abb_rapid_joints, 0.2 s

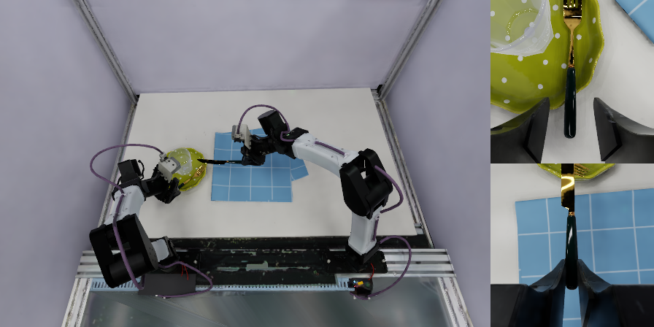R joints 37 110 81 -19 -37 -33, 329 56 124, 6 81 -59, 100 -8 -1, 14. L joints 23 71 32 -26 41 56, 257 317 59, 56 -48 -68, -67 -74 -3, 49. Camera -162 26 955, 50 3 -87, 0 -100 -3
T_ROB_R: MoveAbsJ [37.2,109.8,81.3,-19.4,-36.7,-33.0], vmax, fine, tool0;
T_ROB_R: g_MoveTo 13.8;
T_ROB_L: MoveAbsJ [23.0,70.5,32.4,-26.3,40.6,56.0], vmax, fine, tool0;
T_ROB_L: g_MoveTo 48.7;

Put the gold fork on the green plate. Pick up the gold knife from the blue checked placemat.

T_ROB_R: g_MoveTo 0.0;
T_ROB_L: MoveAbsJ [22.7,67.9,42.5,-39.9,40.6,55.8], vmax, fine, tool0;
T_ROB_L: g_MoveTo 49.8;
